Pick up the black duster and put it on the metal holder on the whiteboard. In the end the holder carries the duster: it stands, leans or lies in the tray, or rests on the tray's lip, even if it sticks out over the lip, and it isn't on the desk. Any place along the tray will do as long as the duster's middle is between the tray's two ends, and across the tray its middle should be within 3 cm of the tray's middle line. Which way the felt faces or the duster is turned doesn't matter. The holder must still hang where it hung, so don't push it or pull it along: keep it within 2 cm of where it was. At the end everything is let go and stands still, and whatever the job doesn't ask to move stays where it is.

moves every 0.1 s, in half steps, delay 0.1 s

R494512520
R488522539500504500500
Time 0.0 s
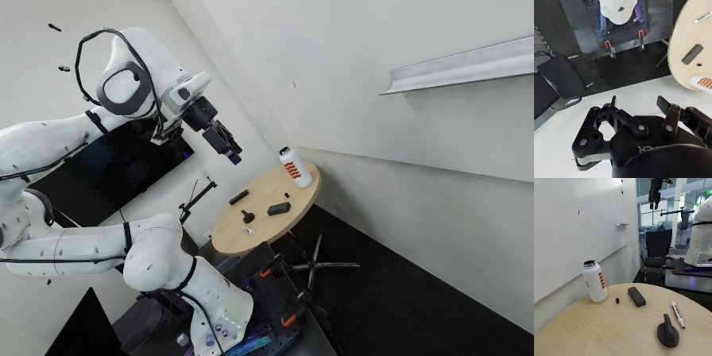C521 R459542385511599499489502599087e338487349

R474544577501508501500
R466562607501512501500
R457580635501518501500
R452592647503522503500
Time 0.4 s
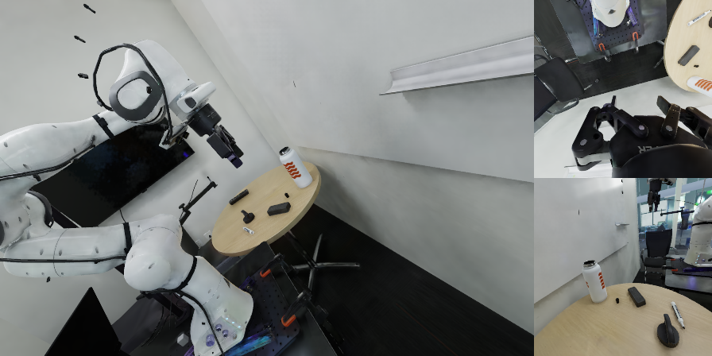C521 R455547395509600499491502600087e338486349

R449600653503526503500
R448604654504530504500
R449608653504532504500
R449608653504534504500
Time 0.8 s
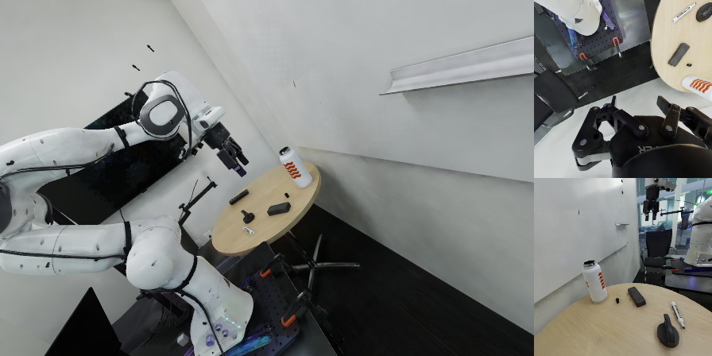C521 R447562418508600499503501600087e341484353

R451610654503534506500
R449612656504534507500
R451614657504534510500
R452614661504534510500
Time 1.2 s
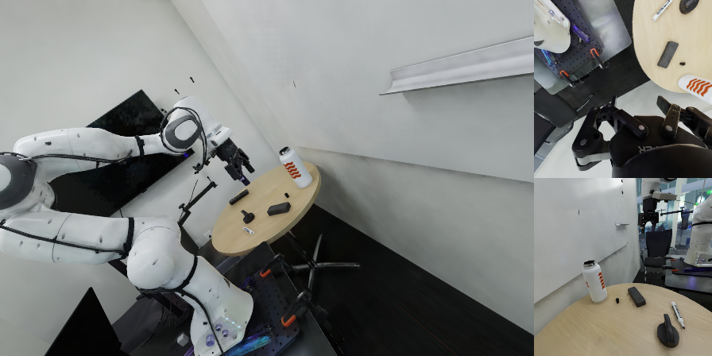C521 R438579439507600498518500598087e350479360

R455616664505532511500
R457618667505532511500
R463622665504528513500
R466626667504526513500
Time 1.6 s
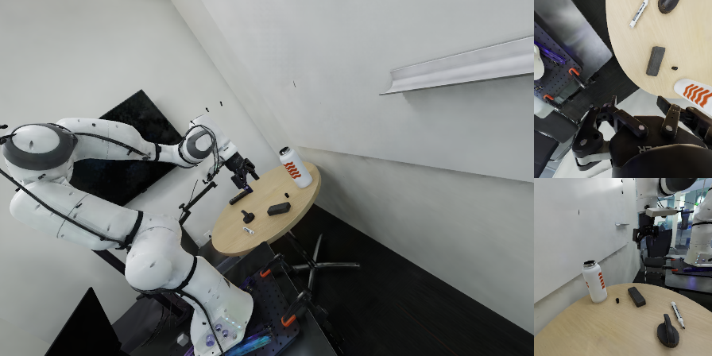C521 R430596459507600498532500595087e368474373

R469622662507522516500
R470618655509518519500
R477608632508514520500
R483598610504510516500
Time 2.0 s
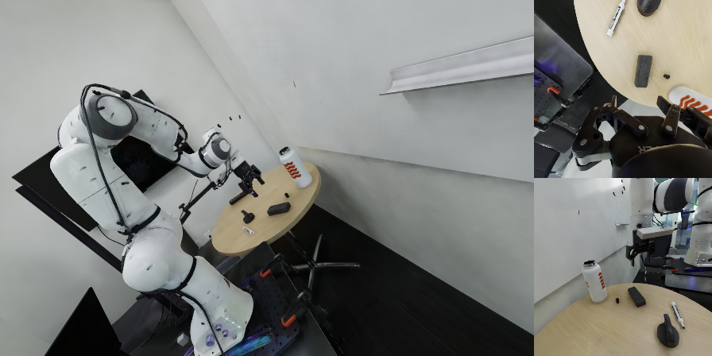C521 R426612478506600499539499592087e399477385

R491576583501508510500
R495554565501506504500
R502526545
R508508528
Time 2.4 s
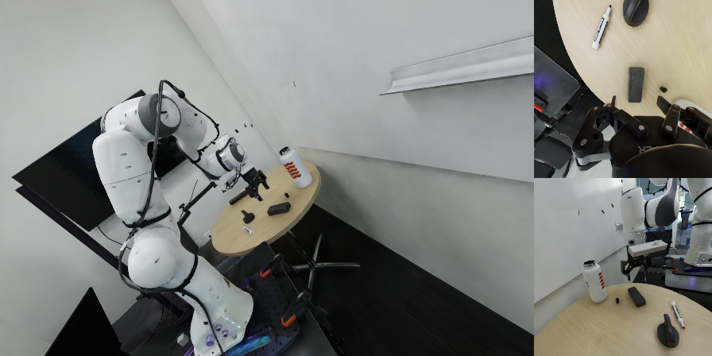C521 R423624489499600499542501591087e417486395

R511498517
R512496510
R510496507
R508496506
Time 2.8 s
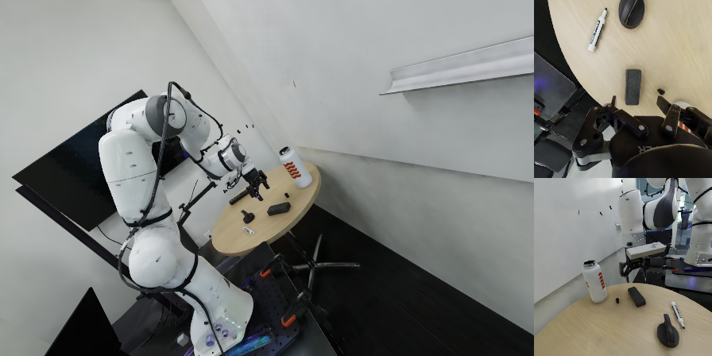C521 R423625491499600500542501591087e419488397

R507498504
R506498503
hold
hold
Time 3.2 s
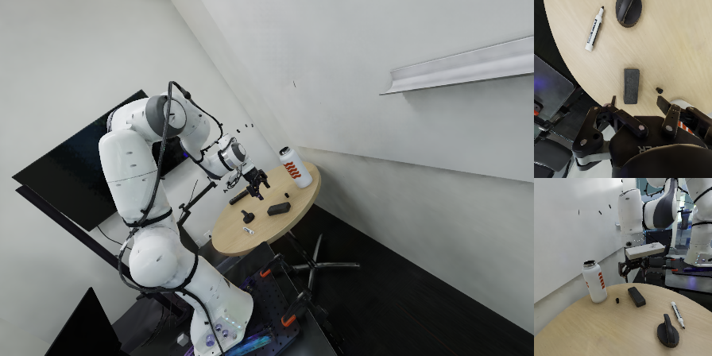C521 R424624492500600500543500590087e418488397

hold
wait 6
R503514497
R504530496
R504556493
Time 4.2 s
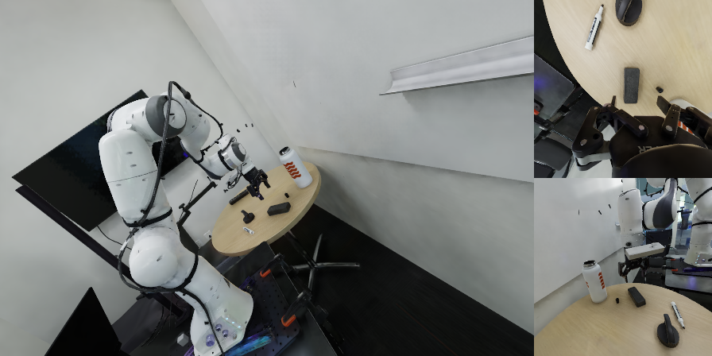C521 R425625491501600499543500590087e419488398

R503578494
R499592501
R496598507504500504500
R494590511506500506500
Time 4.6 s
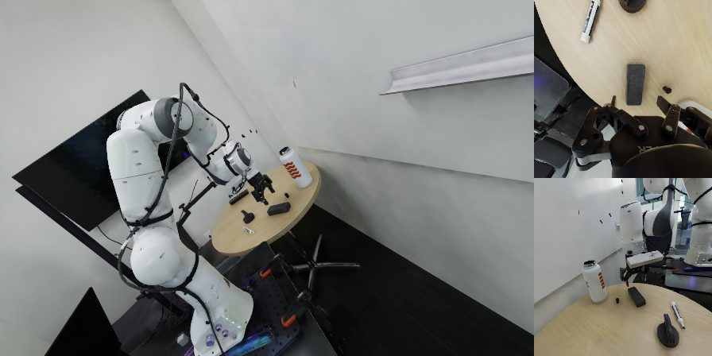C521 R426634489502600497543501590087e421492401

R493578515506500506500
R494562517506502503500
R495548515506502503500
R495534515506502503500
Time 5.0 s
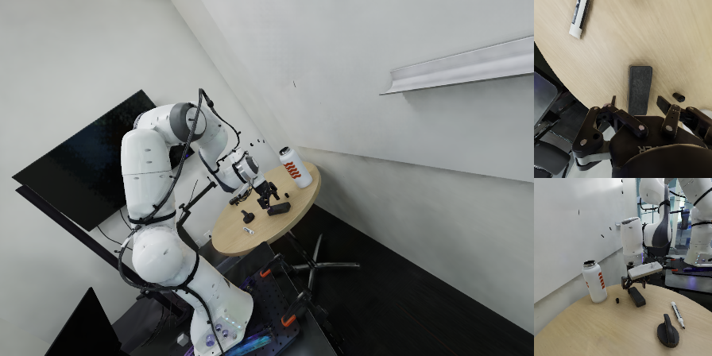C521 R426645489501600497543502590087e425498406

R494524514506500503500
R495514513507500502500
R497508511507500502500
R495504510507500502500
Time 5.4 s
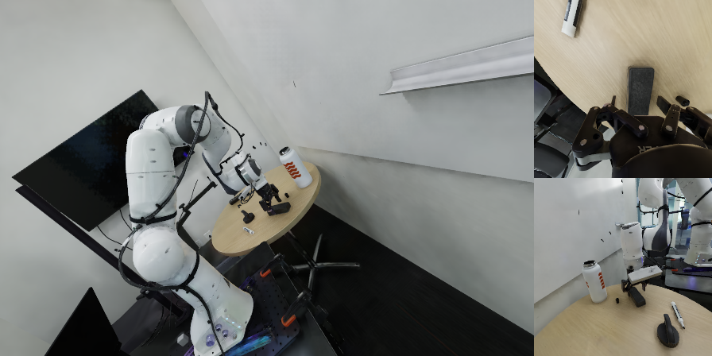C521 R426648489501600497543502590087e426500408

R495504510
R494504508
R496504504
R496504501
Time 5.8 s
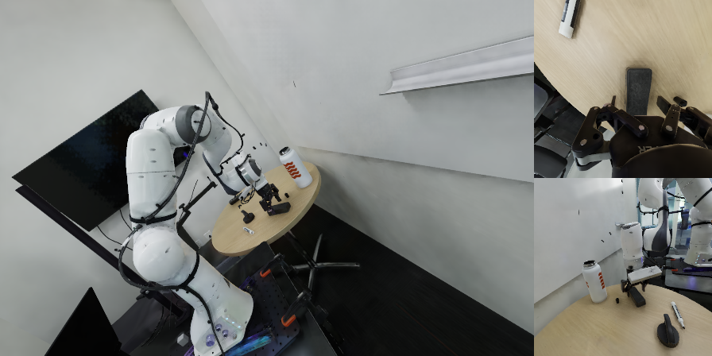C521 R425649491501600499543500590087e426501409

hold
hold
R499498496
R499498496
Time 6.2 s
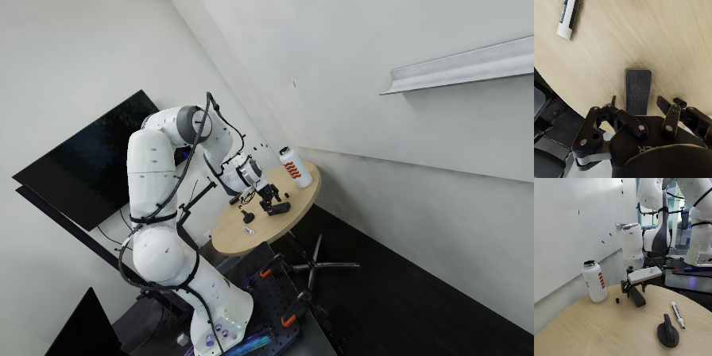C521 R425649491500600500543500590087e426501409

R500498497
R500496497
R501496499
R501496499
R501496499
R501496499
R501496499
R501496499
R501496499
R501496499
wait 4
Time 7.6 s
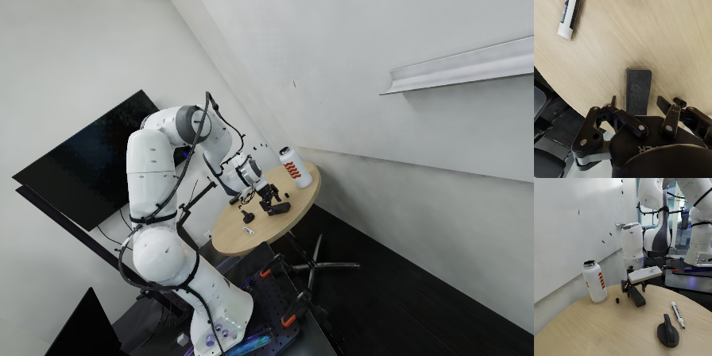C521 R425649491500600500543500590087e426501409

hold
R499500499499502501460
R499500499499502501460
R500500500499500501460
R500500500499500501460
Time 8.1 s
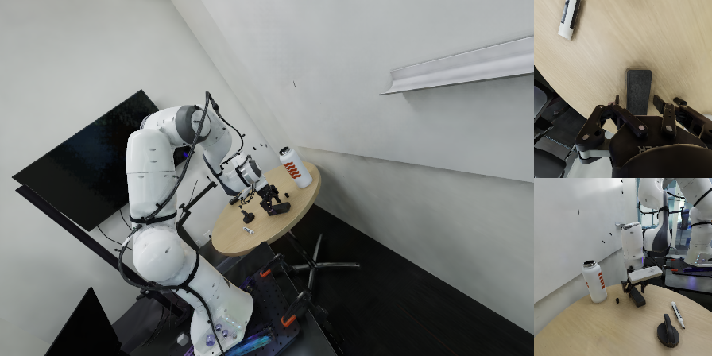C521 R425649491500600500543500590070e426501409

R499500499499500501460
R499500499499500501460
R499500499499500501460
R499500499499500501460
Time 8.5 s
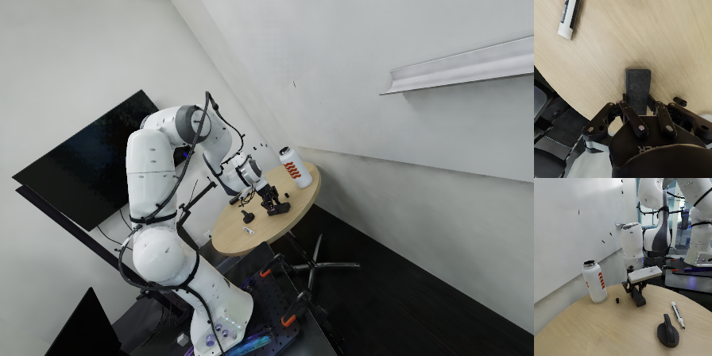C521 R425649491500600500543500590048e426501409

R499484499499500501460
R499468499
R506436494
R512408489
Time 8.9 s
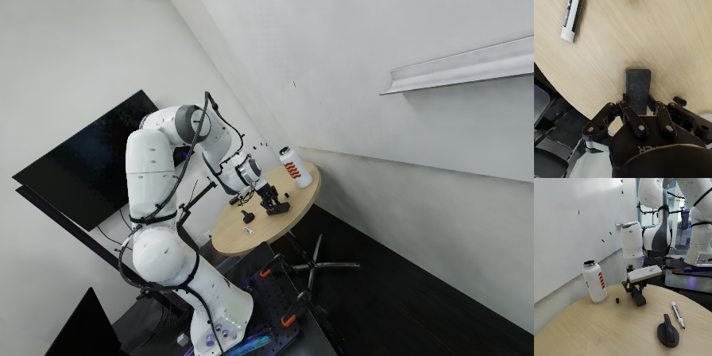C521 R425647491499600500544501590048e425499407

R523378475502498496490
R534356460500498494490
R548342440502502490490
R560332427502504487490
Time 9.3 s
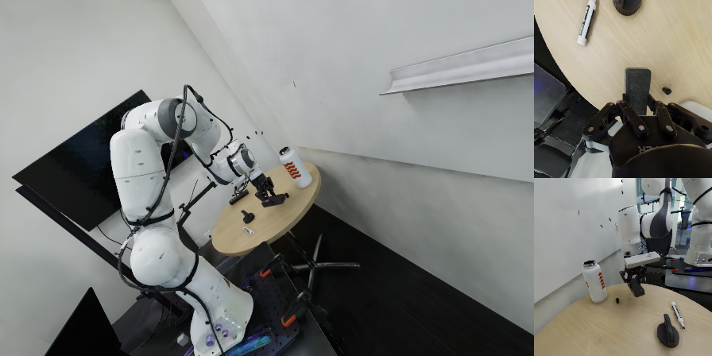C521 R427631490498600501545501589048e421491399

R573334411503508483490
R582338403503510480490
R589346393506512478490
R595350391506512475490
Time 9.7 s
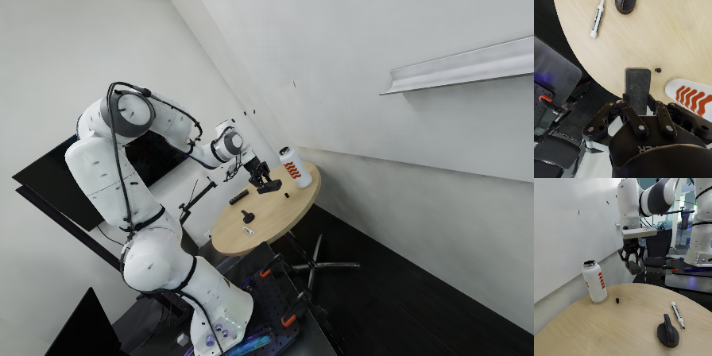C521 R437608480500600503551497586048e404478385

R601354385508514473490
R603356385508516473490
R608362384509516475490
R608366384511518476490
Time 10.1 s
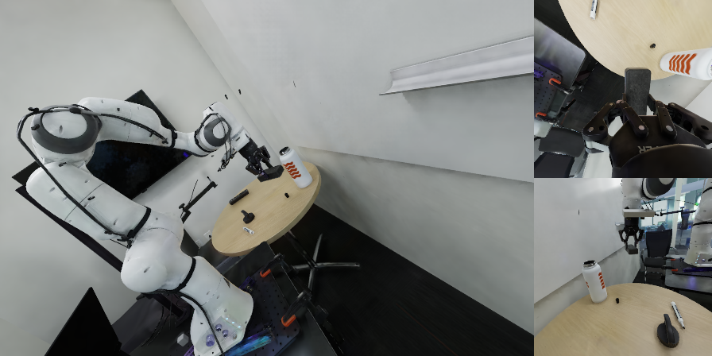C521 R451589464510599506557489581048e379473376

R609376385513518479490
R609382385513518479490
R611390384515518481490
R613396384515518481490
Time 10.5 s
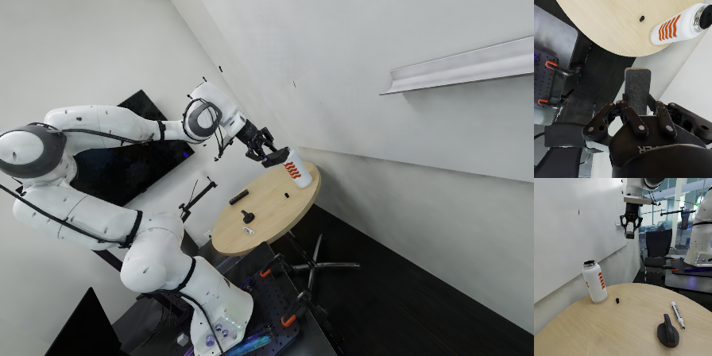C521 R468572447521597510564479573048e364474370

R613402384516518482490
R616406384517518483490
R622412384519518482490
R626416386519518482490
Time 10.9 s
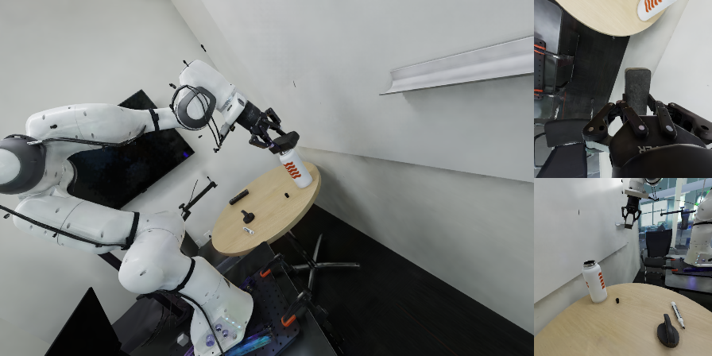C521 R484558428530594514570468564048e359475368

R636418388519518482490
R640422389519516482490
R647428388519516482490
R652436387519514482490
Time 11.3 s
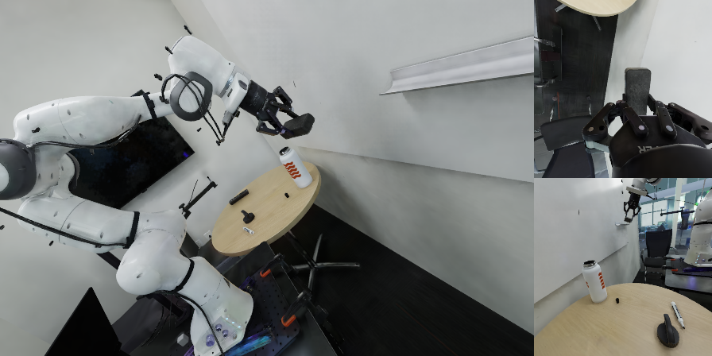C521 R500548409539590518574457552048e361475366

R657446384519514485490
R663452381517514486490
R667460380516512488490
R670464377515512486490
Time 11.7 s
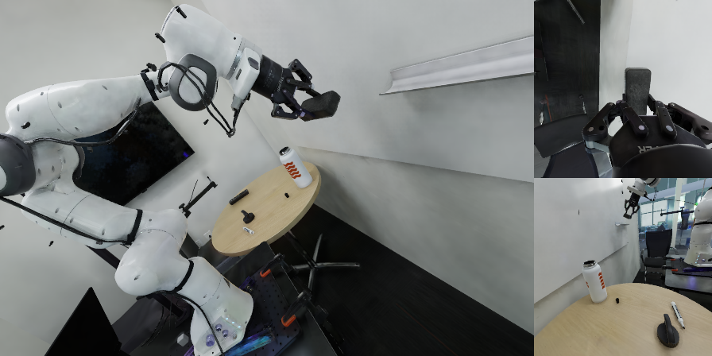C521 R518540391547585523575448541048e370473365

R673472374513510488490
R676480372512510489490
R670488377507508490490
R663496384506506492490
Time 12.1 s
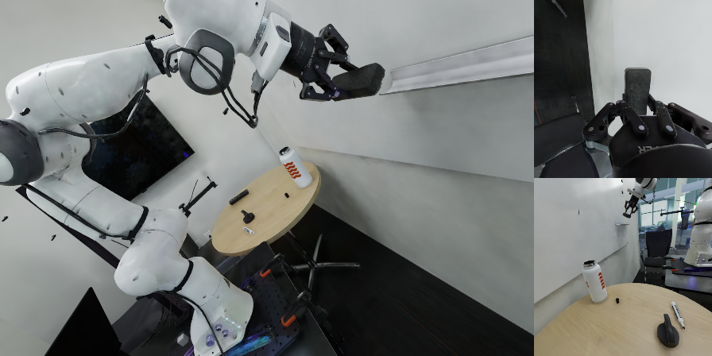C521 R537536373552581527574441532048e385472362

R644502402502502496490
R625504417
R598504437
R579502453
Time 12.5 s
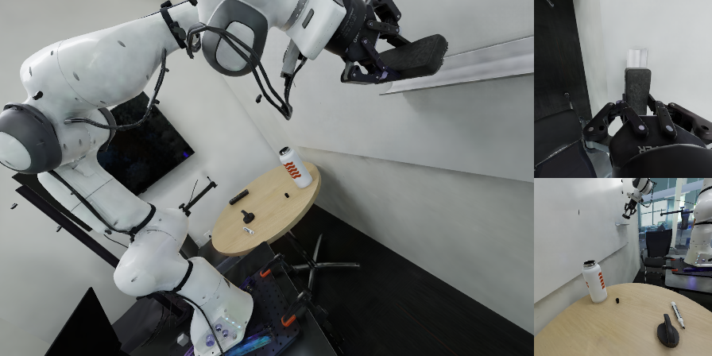C521 R554536358555579527574439528048e400473360

R556500469
R540500481
R530498488
R523498489
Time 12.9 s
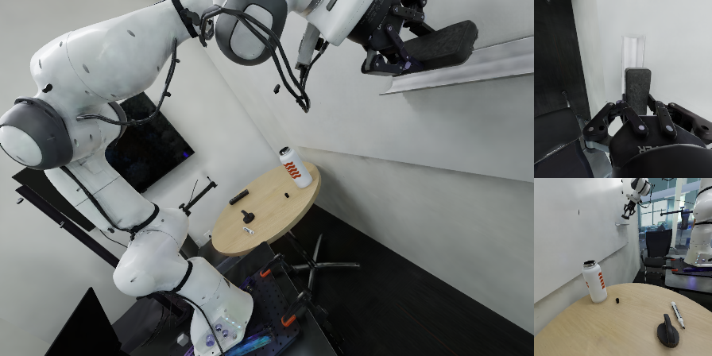C521 R559536355555579527574439528048e407475360

R520500489
R520502489
R519504491
R514504492
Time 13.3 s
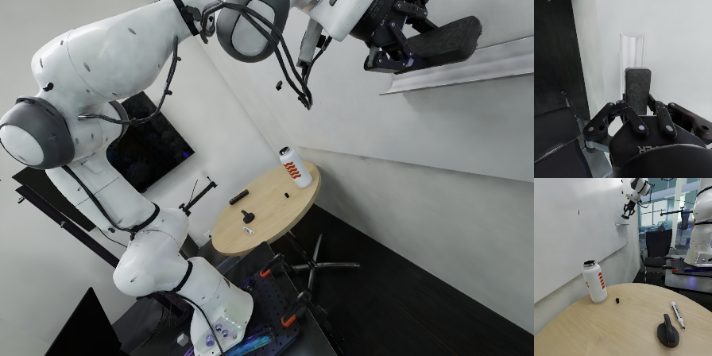C521 R561536354555579527573439529048e408475359

R509502497
hold
hold
R497498503
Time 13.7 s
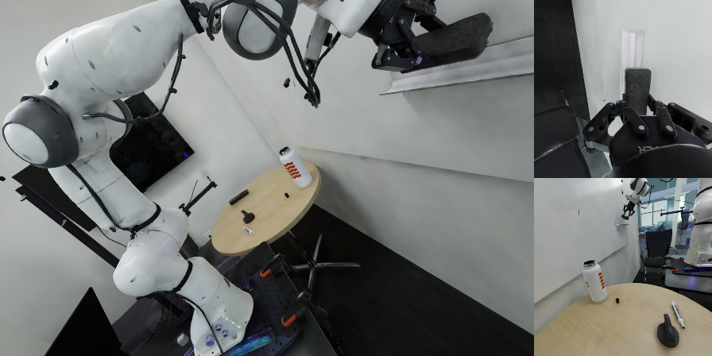C521 R563537353555579527573439530048e410476359

R494498503
R494500503
R494500503
R496500501
R494500500
R494500500
R494500500
R494500500
R494500500
R494500500
R496500501
R496500501
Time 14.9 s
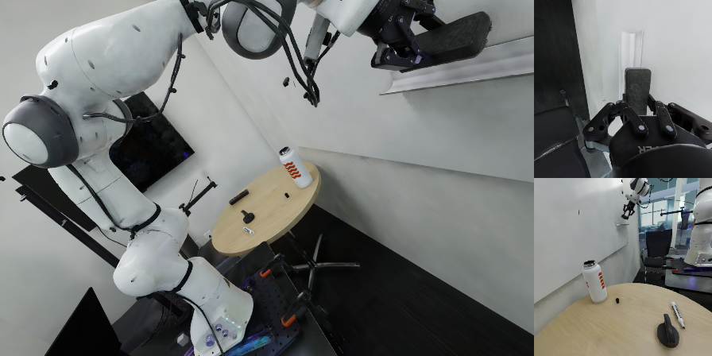C521 R563536353555579527573439530048e410476359

hold
hold
hold
hold
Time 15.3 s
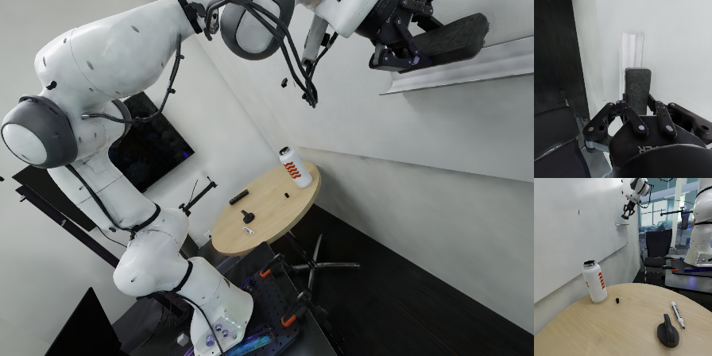C521 R562536354555579527573439530048e410476359

hold
R513508507
R521516516
R531534523500502500490
R540548525
R539556518
R535556511500506497490
